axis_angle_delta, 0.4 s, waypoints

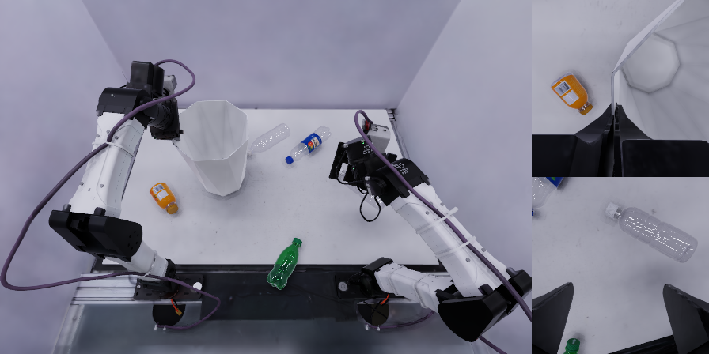R 269 -246 236, 69 -22 -69, -30 -96 1, 93. L 368 265 292, 57 0 -82, 8 -100 5, 3. Camera -111 9 854, 51 0 -86, 0 -100 0

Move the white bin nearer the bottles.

right position: 0.0 0.0 0.0
left position: -2.6 -7.6 0.1; rotation: -0.13 0.06 -0.99 18.1; gripper: 0.0
